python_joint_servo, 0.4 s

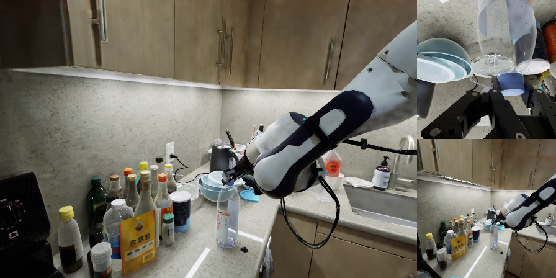R joints -1 37 3 -106 2 189 -2, 803 23 247, 70 3 -71, -4 100 1, 30. Camera 293 457 543, 81 -54 -22, -55 -83 4
arm.servo_j([-0.019, 0.647, 0.059, -1.845, 0.035, 3.294, -0.038])
arm.gripper.move(0.030)

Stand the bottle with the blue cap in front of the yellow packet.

arm.servo_j([0.002, 0.563, 0.064, -1.899, 0.038, 3.262, -0.041])
arm.gripper.move(0.000)
